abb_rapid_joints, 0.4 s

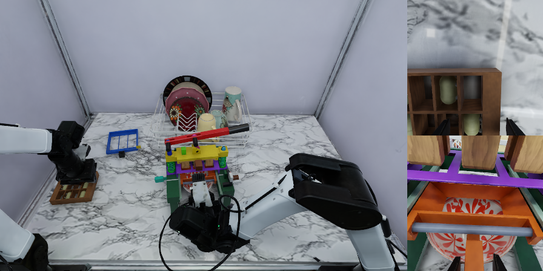R joints 79 126 66 12 66 41, 231 11 61, 95 11 -30, 14 -99 7, 29. L joints -1 90 46 -33 -2 -8, 297 403 39, 26 3 -97, 13 -99 0, 54. Camera -186 11 652, 77 -1 -64, 0 -100 2
T_ROB_R: MoveAbsJ [79.4,125.6,65.9,12.0,65.5,40.6], vmax, fine, tool0;
T_ROB_R: g_MoveTo 29.0;
T_ROB_L: MoveAbsJ [-0.9,89.5,46.2,-32.5,-1.8,-7.8], vmax, fine, tool0;
T_ROB_L: g_MoveTo 54.4;

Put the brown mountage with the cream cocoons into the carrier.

T_ROB_R: g_MoveTo 30.1;
T_ROB_L: MoveAbsJ [-1.5,90.1,44.7,-31.2,-2.1,-8.6], vmax, fine, tool0;
T_ROB_L: g_MoveTo 54.7;
